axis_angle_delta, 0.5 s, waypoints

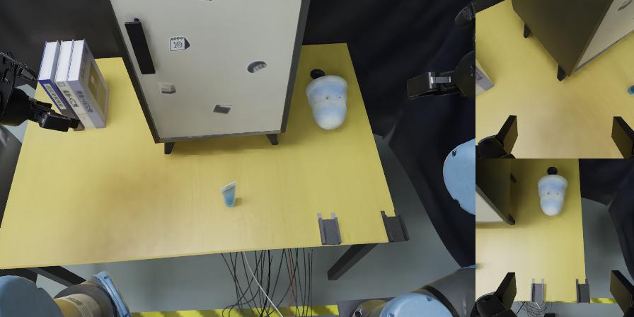R 366 -419 564, 45 1 -89, 1 -100 0, 88. L 482 321 404, 39 -40 -83, -59 -80 10, 88. Camera -33 -44 1088, 48 -2 -87, -6 -100 -1

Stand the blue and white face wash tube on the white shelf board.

left position: -2.7 -17.9 -16.3; rotation: -0.31 -0.23 -0.92 35.8
